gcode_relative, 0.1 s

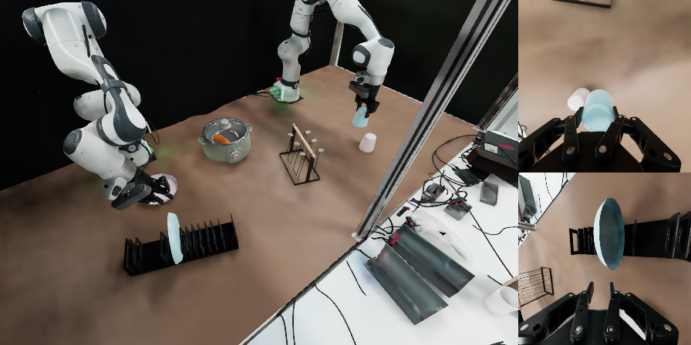R 505 -528 187, 11 42 -90, -31 -85 -43, 36. L 567 525 180, 0 1 -100, -98 21 0, 63. Camera 1164 -592 913, -56 41 -72, 59 80 0

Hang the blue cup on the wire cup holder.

T1 G91 G1 X-18.5 Y11.3 Z-10.8 A-5.5 B1.9 C0.1 S36.4
T2 G91 G1 X-4.0 Y-25.3 Z7.9 A-0.1 B0.1 C-0.9 S23.3
